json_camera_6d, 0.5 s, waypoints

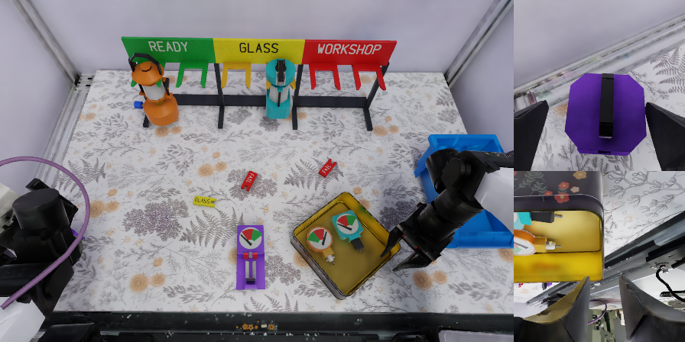R 268 170 614, -20 63 75, 61 68 -41, 29. L -445 106 600, -84 -21 50, 47 -75 46, 98. Camera 708, 1 -50 -87
{"right": {"position": [0.268, 0.170, 0.614], "rotation": [0.770, -0.370, 0.520, 0.605, 0.681, -0.411], "gripper": 0.029}, "left": {"position": [-0.445, 0.106, 0.600], "rotation": [-0.275, -0.621, -0.734, 0.467, -0.754, 0.463], "gripper": 0.098}}

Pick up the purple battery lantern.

{"right": {"position": [0.268, 0.170, 0.614], "rotation": [0.770, -0.370, 0.520, 0.605, 0.681, -0.412], "gripper": 0.030}, "left": {"position": [-0.447, 0.101, 0.611], "rotation": [-0.286, -0.616, -0.733, 0.502, -0.749, 0.433], "gripper": 0.098}}
